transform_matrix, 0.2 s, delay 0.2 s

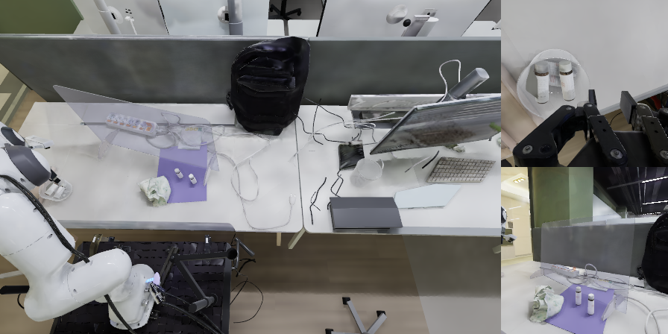R 415 434 145, -22 -13 -97, -34 -92 20, 35. Camera 5 -464 1106, 44 1 -90, 1 -100 -1
matrix: 0.915 -0.338 -0.220 0.415 -0.371 -0.920 -0.127 0.434 -0.159 0.198 -0.967 0.145; gripper: 0.035

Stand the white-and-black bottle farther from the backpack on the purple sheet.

matrix: 0.912 -0.281 -0.299 0.413 -0.328 -0.937 -0.119 0.476 -0.246 0.206 -0.947 0.117; gripper: 0.034
